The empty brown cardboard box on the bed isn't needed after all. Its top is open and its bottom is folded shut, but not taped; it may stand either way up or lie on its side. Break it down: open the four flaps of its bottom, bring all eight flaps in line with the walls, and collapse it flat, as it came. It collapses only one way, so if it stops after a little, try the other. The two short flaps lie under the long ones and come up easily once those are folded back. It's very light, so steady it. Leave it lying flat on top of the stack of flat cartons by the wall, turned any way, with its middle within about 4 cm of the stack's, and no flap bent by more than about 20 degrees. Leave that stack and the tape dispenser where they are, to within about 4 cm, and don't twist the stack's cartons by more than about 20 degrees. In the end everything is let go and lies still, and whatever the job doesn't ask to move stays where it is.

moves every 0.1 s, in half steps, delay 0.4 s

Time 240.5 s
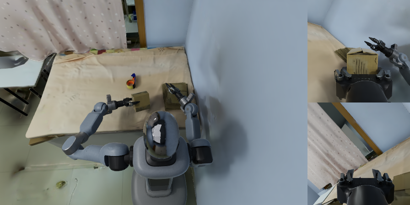C561 R527771443445507583565567537058e572795295 L469785416590523537543440432079e379747303

L524484554473486501490e512492545
L523478539484492499490e503480539
L517484540485490501490
L522492553473484501490
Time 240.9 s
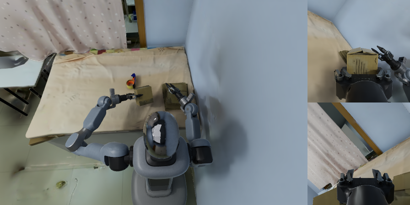C561 R527771443445507583565567537058e572795295 L473782426586530541549430448079e381748309

L523486537484492501490e501452549
L521486539483492503490e507456550
L522490553471484503490
L521484539484492501490
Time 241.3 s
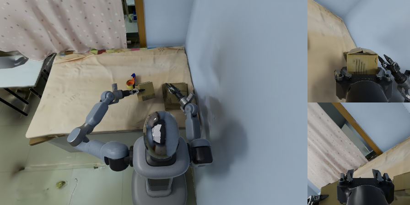C561 R527771443445507583565567537058e572795295 L478779434583535543552423463079e383745317

L523484537485492501490
L527496550471484503490e529468561
L547480554469484500490e541464573
L540480557471482503490
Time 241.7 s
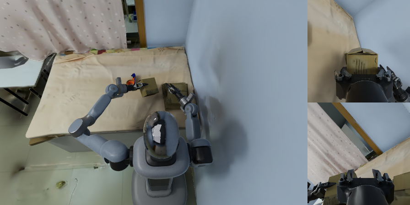C561 R527771443445507583565567537058e572795295 L485775444580542543554419480079e386737330

L539488550471482503490
L544486545471484503490
L543486541471482503490
L538486536473484501490e565516545
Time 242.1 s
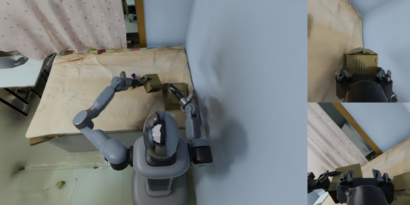C561 R527771443445507583565567537058e572795295 L491774452575552542556417503079e392733340

L526492523482490501490e556536529
L524496515489492496490
L519502510492494498490
L521496506494496499490
